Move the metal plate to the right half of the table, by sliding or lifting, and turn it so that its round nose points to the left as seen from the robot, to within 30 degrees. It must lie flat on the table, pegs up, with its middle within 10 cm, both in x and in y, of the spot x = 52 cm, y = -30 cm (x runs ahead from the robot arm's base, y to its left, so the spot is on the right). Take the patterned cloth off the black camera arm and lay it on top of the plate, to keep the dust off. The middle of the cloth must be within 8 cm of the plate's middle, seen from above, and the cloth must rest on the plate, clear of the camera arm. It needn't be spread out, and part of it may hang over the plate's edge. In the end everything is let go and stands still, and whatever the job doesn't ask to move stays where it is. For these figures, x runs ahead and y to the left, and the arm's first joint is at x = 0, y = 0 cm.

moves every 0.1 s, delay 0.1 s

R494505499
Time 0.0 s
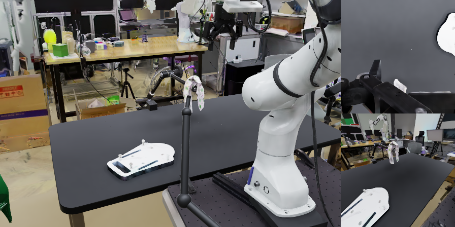C523 R543560535497600504409499458084e593500423

R488509497
R479517496500502500500
R474521495500503500500
R471523495500505500500
R472522495500506500500
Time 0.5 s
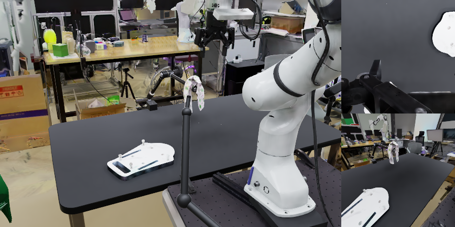C523 R534567533497600503408499461084e592499424

R473521495500507500500
R472521495500509500500
R472522495500510500494
R472522494500511501494
R473522495500513501491
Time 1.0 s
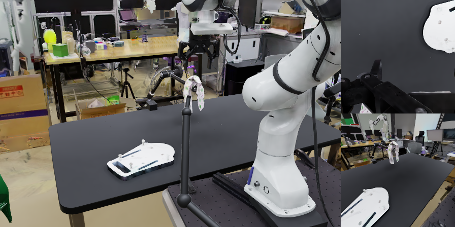C523 R520578530498600503403499476080e587497428

R472522495500513500495
R472522495499513500492
R472522495499513500495
R473520496499513500492
R472521495500513500495
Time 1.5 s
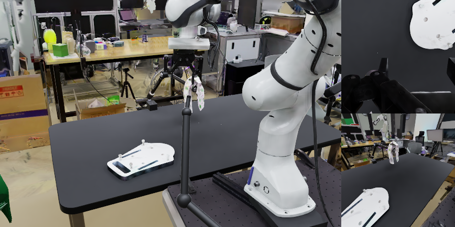C523 R506589527498600503400498500068e581494434

R472521495500513500492
R472521495500513500495
R472521495499513500492
R472521496499513500500
R472522496500513500492
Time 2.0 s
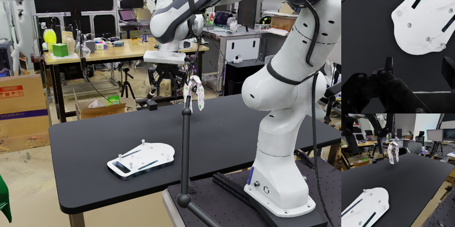C523 R490601523499600501404499527054e572491444

R472521496500513500500
R473521495500513500493
R472521496500513500500
R472522496500513499500
R472522496500512499500
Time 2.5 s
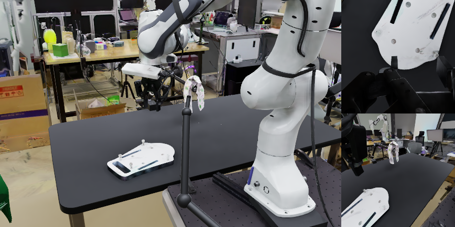C523 R476612520500600501413499549046e564490460

R472521497500512500500
R472521496500513500500
R473522495500512500500
R473523496500510500500
R474524496500509500500
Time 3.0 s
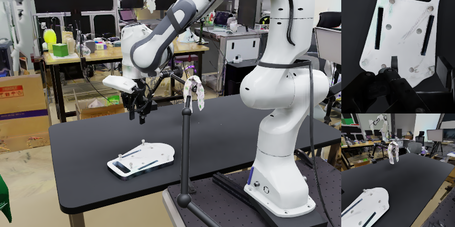C523 R464622517500600501425500566046e557493480

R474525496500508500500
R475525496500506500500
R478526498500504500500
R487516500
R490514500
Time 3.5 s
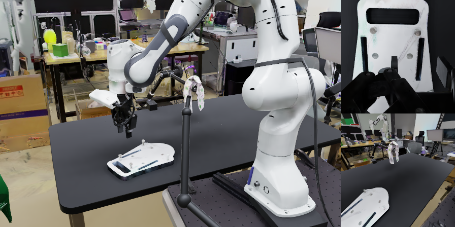C523 R452635515500600499432500573046e548501497

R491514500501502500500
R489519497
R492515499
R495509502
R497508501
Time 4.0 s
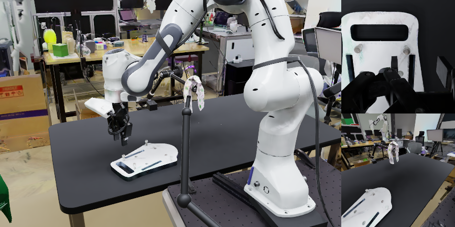C523 R449642514500600500433500575046e543506501

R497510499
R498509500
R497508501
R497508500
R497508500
